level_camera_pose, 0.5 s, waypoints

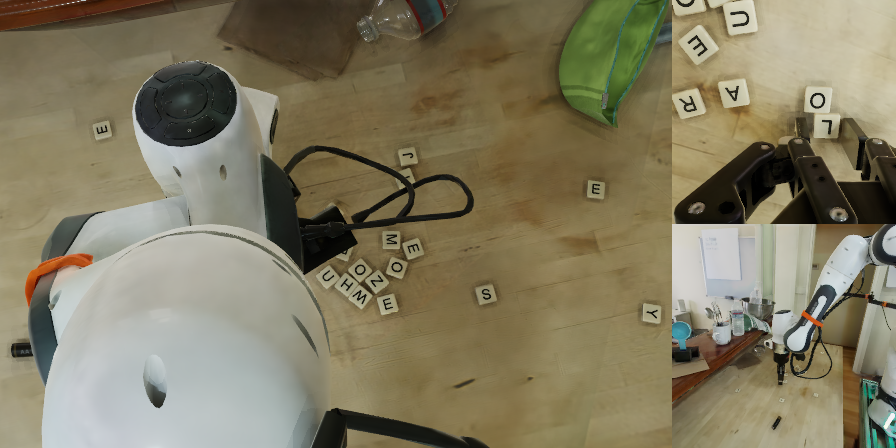R -97 879 239, 1 100 0, -85 0 -52, 31. Camera 893, 0 96 28, 100 0 0
R476720310501600500415500448031

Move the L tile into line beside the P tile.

R476720310501600500415500448000
